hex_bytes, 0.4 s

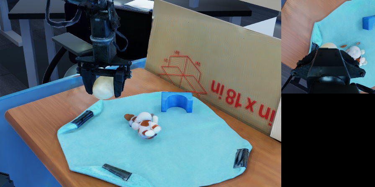R -64 329 632, 2 100 2, 97 -1 -23, 41. Camera 398, 0 48 88, 100 0 0

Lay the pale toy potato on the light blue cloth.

57987A8C67FF801803FFF
